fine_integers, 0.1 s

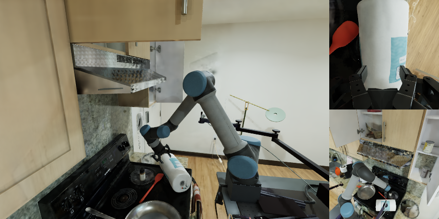R 462 -176 257, -45 -24 -86, -75 -42 51, 59. Camera 323 803 885, 14 -96 -25, -99 -15 0
46177,-17643,25668,22948,-13457,-3748,5861

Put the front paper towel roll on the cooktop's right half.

47587,-16982,28435,22990,-13487,-3647,5844
